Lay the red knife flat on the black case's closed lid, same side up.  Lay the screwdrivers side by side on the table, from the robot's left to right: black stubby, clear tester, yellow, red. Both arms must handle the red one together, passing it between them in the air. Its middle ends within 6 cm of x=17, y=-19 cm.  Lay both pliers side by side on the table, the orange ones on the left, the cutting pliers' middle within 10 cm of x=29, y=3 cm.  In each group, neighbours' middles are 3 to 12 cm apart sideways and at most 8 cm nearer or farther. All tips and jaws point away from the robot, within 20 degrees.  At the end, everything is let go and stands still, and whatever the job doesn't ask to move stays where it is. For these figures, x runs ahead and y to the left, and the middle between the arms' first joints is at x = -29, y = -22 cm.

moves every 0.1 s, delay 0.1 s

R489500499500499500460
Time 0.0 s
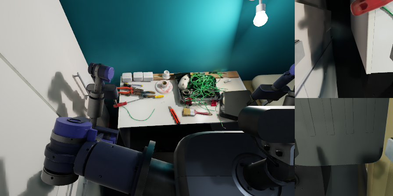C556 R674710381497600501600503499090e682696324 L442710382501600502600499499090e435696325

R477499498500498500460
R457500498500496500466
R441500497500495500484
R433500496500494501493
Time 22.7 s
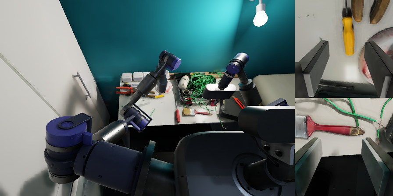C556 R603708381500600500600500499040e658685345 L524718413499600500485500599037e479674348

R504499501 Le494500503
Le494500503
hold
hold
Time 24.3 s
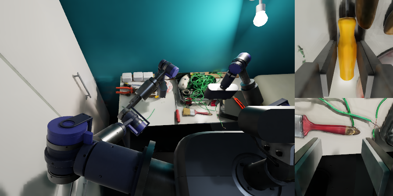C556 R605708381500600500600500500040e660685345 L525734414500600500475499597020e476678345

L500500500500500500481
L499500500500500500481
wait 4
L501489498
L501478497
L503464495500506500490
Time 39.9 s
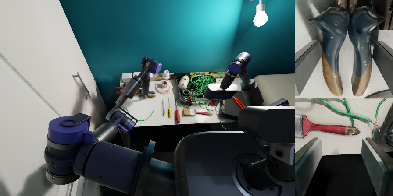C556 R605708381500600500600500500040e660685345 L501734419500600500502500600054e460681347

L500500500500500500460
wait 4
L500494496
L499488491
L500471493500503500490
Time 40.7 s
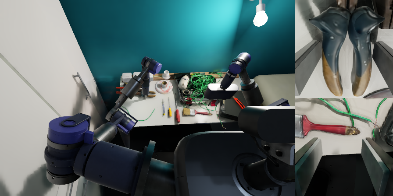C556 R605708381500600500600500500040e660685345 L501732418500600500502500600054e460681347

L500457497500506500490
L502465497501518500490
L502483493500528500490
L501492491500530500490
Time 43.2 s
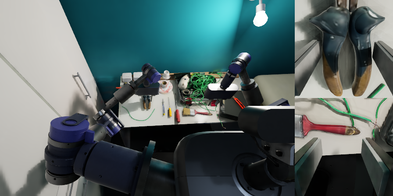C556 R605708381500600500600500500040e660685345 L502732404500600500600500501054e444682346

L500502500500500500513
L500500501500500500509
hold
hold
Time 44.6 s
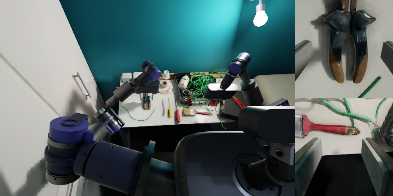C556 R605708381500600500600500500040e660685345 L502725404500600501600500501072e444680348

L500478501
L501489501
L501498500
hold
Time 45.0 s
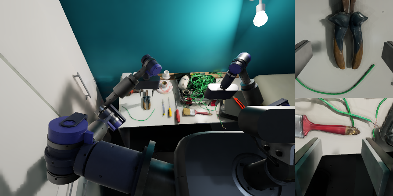C556 R605708381500600500600500500040e660685345 L502718405500600501600500501073e445677351

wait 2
L499500500e500500500
L498500501500502500500e499500500
L496500503500505500500e499500500
L493499505500507500500e498500500
L490499506500508500500e496499501
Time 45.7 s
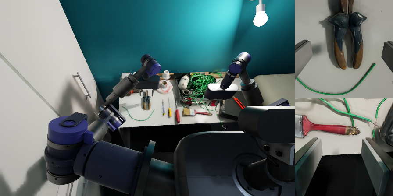C556 R605708381500600500600500500040e660685345 L501717405500600501600500495073e445677351

L488500508500510500500e495499501
L486500509500512500500e495499501
L485499510500513500500e495499500
L483499510500514500500e494499501
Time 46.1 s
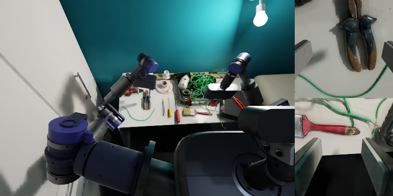C556 R605708381500600500600500500040e660685345 L496717408500600500597500478073e443677351

L482499511501515500500e493499500
L481499511501517501500e493499500
L479500511500518501500e493499501
L479500511500518500500e493499500
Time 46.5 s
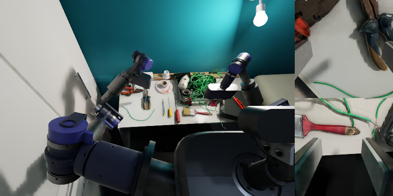C556 R605708381500600500600500500040e660685345 L488717413500600501589501454073e440677352

L478499511500518500500e492499500
L477499511500518500500e492498501
L476499510500519500500e492499500
L477499509500519500500e492499500
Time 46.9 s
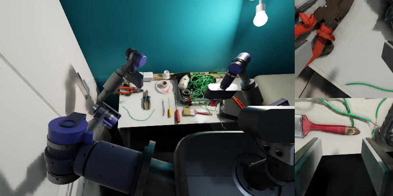C556 R605708381500600500600500500040e660685345 L480717417500600501574501433073e438676352

L477499509500518500500e492498501
L478499509500518500500e493498501
L478499508500518500500e493498500
L479499507500517501500e493499500
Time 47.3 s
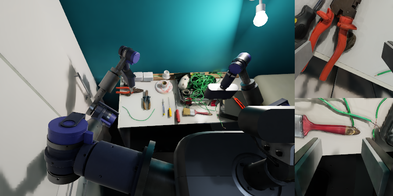C556 R605708381500600500600500500040e660685345 L469716421500600500548500412073e434676352

L479499506500516501500e494499500
L481499506500515500500e494499500
L482500505500513500500e494499500
L484500504500512500500e495499500
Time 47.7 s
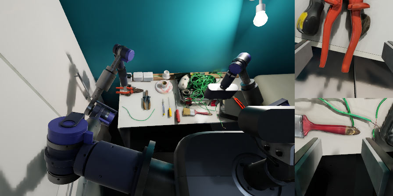C556 R605708381500600500600500500040e660685345 L461716424500600501525501403073e431675352

L486500503500511500500e496499500
L488499503500509500500e496499500
L491499502500507500500e497499501
L493500501499505500500e498499500
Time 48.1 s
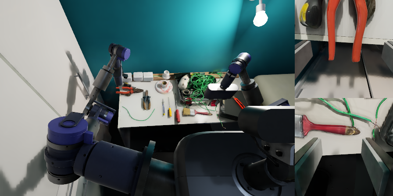C556 R605708381500600500600500500040e660685345 L456716425500600500510500400073e430675352

L496500501e499499500
Le499500500
hold
hold
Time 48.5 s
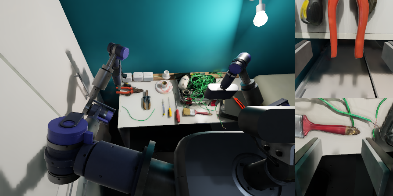C556 R605708381500600500600500500040e660685345 L454716425500600500507500400073e429675352

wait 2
L499511499
L498521498
L499528497
L499529498
L499523499
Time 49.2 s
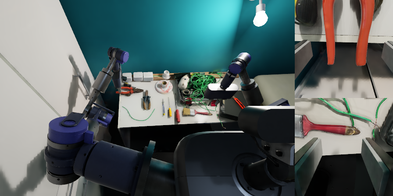C556 R605708381500600500600500500040e660685345 L454724425500600500507500400073e428677349

L500516500
L500512500
L500510499
L500506499500500500460
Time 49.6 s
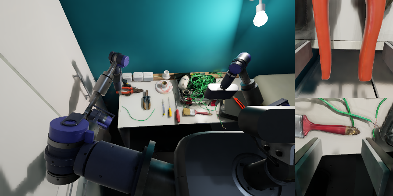C556 R605708381500600500600500500040e660685345 L453730425500600500507500400073e428679347

L500502500500500500460
L500500500500500500460
L500500500500500500460
L500500500500500500460
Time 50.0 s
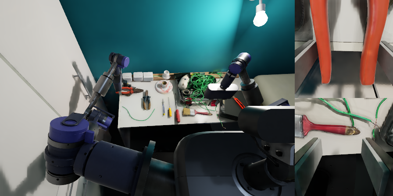C556 R605708381500600500600500500040e660685345 L453732425500600500507500400060e428679347

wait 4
L499488499
L498476498
L503462493500493500490
L509453489501486500490
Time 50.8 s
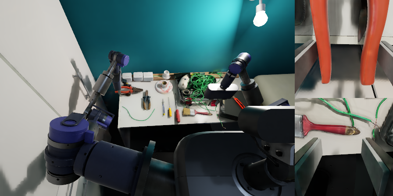C556 R605708381500600500600500500040e660685345 L453725424499600499509500400060e429679347

L517471482501478500490
L522492475500470500490
L524501471500469499490
L523502472500469499490
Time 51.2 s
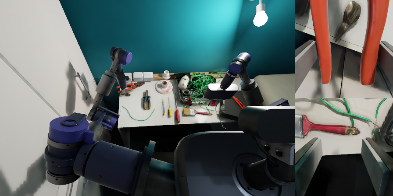C556 R605708381500600500600500500040e660685345 L459715417499600500540500408060e434681347

L523502472500469500490
L524502472500469500490
L524503471500469500490
L523503471500468500490
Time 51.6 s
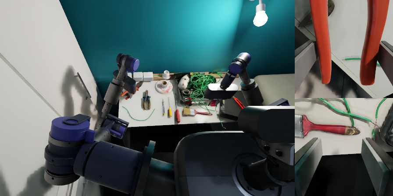C556 R605708381500600500600500500040e660685345 L470716403499600500582501443060e449689338

L523506472500469500490
L523509473500470499490
L516517481500480499490
L509523489500489500490
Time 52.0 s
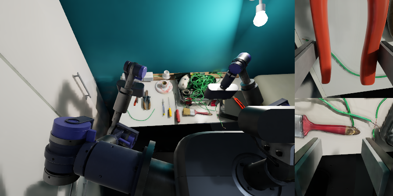C556 R605708381500600500600500500040e660685345 L479719392500600500599500484060e461695328

L503514495500494500490e495505491
L501503498e493501500
hold
hold
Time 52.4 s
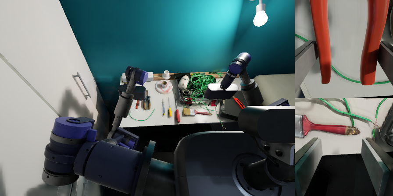C556 R605708381500600500600500500040e660685345 L480724390500600500600500492060e461697323

hold
L500508497
L500516494
L500515495
L500512497
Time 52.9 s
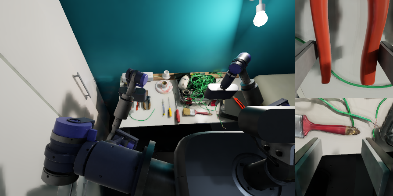C556 R605708381500600500600500500040e660685345 L481728388500600500600500492060e460698321

L500511498e488502497
L500510499e486502499
L499505500500501501514
L499501500500500500513
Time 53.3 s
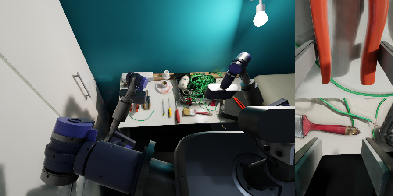C556 R605708381500600500600500500040e660685345 L481732388500600501600500492062e457699319

L500500500500500500508
hold
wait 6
L500486500
L500471501500501500500
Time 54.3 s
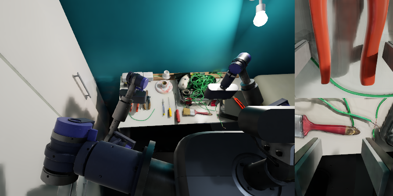C556 R605708381500600500600500500040e660685345 L481731388499600501600501492074e456699320

L497472514500515500476
L495477527500528500476
L492484532500531500492
L492490532500532500500
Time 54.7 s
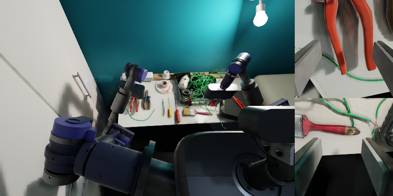C556 R605708381500600500600500500040e660685345 L479721395500600500593500464053e454694331

L492493532500531500500
L492493532501531500500
L492493532501532500500
L492494532500532500500
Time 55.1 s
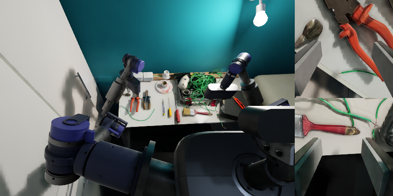C556 R605708381500600500600500500040e660685345 L476718407500600500570500429052e445687341

L493493532500531500500
L493493531500531500500
L492493532500532500500
L492493533500532500500
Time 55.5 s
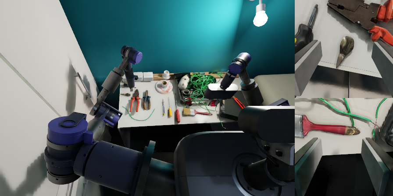C556 R605708381500600500600500500040e660685345 L473716422500600500521500402052e438676353

L493496532500531500500
L493498530501530500500
L495506522501522500500
L497512515500513500500
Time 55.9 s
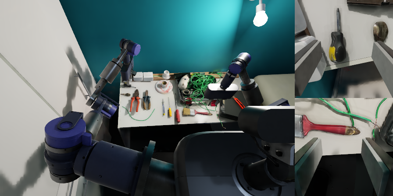C556 R605708381500600500600500500040e660685345 L470715435500600501475500403052e436666360

L499508506500506500500
hold
hold
hold
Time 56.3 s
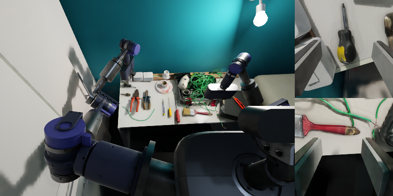C556 R605708381500600500600500500040e660685345 L470717437500600500467500406052e436665361

hold
L499510499500496500500
L499521498500493500500
L499528497499495500500
L500530498
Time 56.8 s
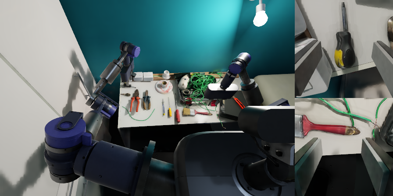C556 R605708381500600500600500500040e660685345 L469721437500600501472501404052e435666360

L500523499
L500515499
L500512500
L500511500
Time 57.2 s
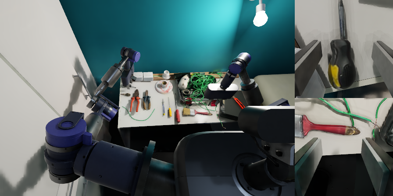C556 R605708381500600500600500500040e660685345 L469731436500600500474500403052e436669358

L500506500500499500460
L500502500500499500460
L500500500500500500467
L500500499500500500472
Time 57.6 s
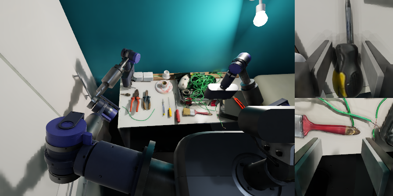C556 R605708381500600500600500500040e660685345 L470734437501600501474501403029e436670357

L500500500500500500472
L500500500500500500472
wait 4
L500487500
L500473500
L506461495501494500490
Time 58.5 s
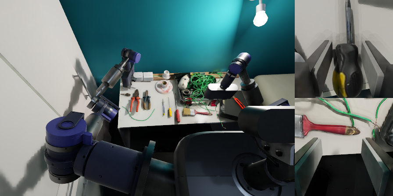C556 R605708381500600500600500500040e660685345 L470733436500600500474500403029e436669358

L513454490500487500490
L522472482500478500490
L529491477501471500490
L531502472500470500490
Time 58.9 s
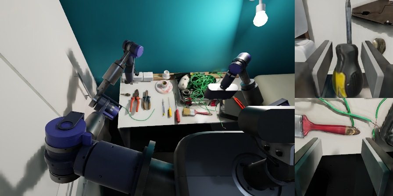C556 R605708381500600500600500500040e660685345 L475716433500600501496501400029e439668359

L532502473500470500490
L532502473500470500490
L532502473500470500490
L532501473499471499490
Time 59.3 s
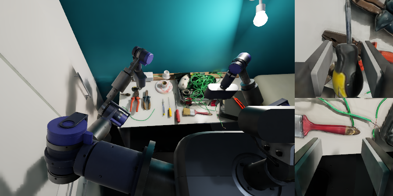C556 R605708381500600500600500500040e660685345 L490717419500600501547501412029e451677352

L532501472500470499490
L532502473500470500490
L532502473500470500490
L532501473500469500490
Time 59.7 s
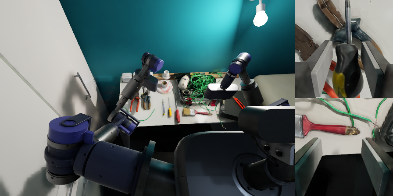C556 R605708381500600500600500500040e660685345 L503718408500600501582501443029e464683344

L532502472500470500490
L532506473500471499490e520507481
L530510474500471499490e515507482
L519516483500482500490
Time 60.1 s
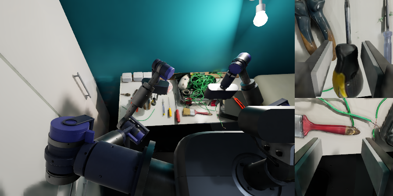C556 R605708381500600500600500500040e660685345 L516719396500600501599500487029e475686335

L512521490500491500490
L505514495499496500490
L501504498e493501503
Le493500505
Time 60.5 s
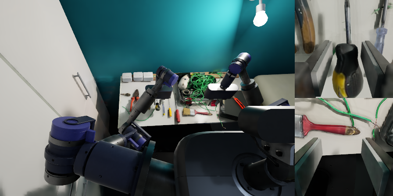C556 R605708381500600500600500500040e660685345 L520726392499600500600501500029e477689330

hold
hold
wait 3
L500511500
L500522500
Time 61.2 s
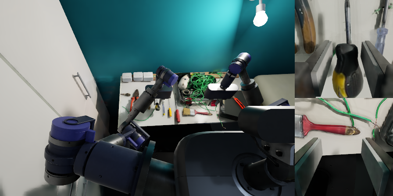C556 R605708381500600500600500500040e660685345 L520726392499600500600501500029e476689331

L499521499
L499516500e484503503
L499508500500500500514e485501506
L498502500500500500513
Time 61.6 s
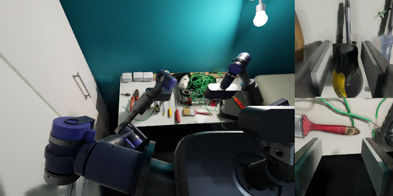C556 R605708381500600500600500500040e660685345 L520733393500600500600500500031e472690330

L500501500500500500508
hold
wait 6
L500485500
L500471500
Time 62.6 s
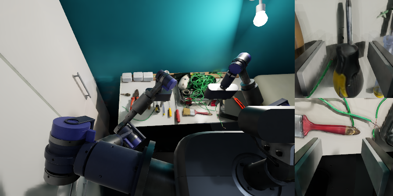C556 R605708381500600500600500500040e660685345 L520733393500600500600500500043e471690332

L484463499
L467460496e479496514
L449471495e464502509
L438481495
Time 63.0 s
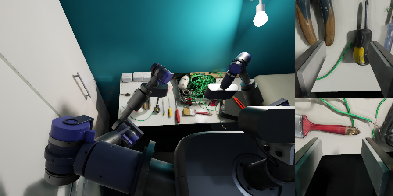C556 R605708381500600500600500500040e660685345 L511718392500600501600500500043e466689335

L434486493
L434486493
L439486493
L441486493
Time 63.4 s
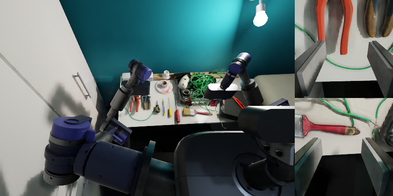C556 R605708381500600500600500500040e660685345 L487712389500600501600500500043e452691335

L456491495
L472495497
L487497498
L496499500
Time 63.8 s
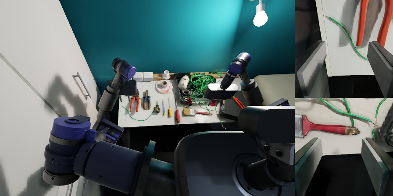C556 R605708381500600500600500500040e660685345 L467708387500600501600500501043e440691334

hold
hold
hold
hold
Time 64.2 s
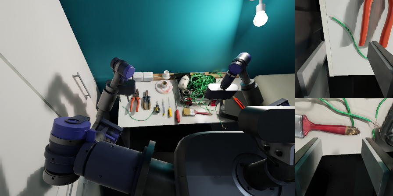C556 R605708381500600500600500500040e660685345 L467707387500600501600500501043e440691334

hold
hold
hold
hold
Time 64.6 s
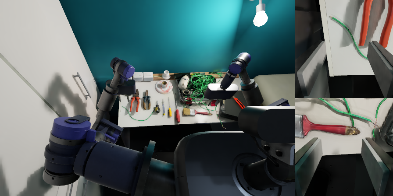C556 R605708381500600500600500500040e660685345 L467707387500600501600500501043e440691334

hold
hold
hold
hold
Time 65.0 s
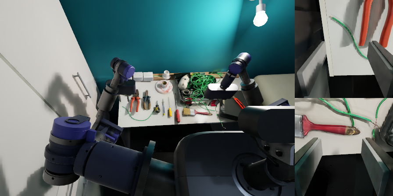C556 R605708381500600500600500500040e660685345 L467707387500600501600500501043e440691334

done
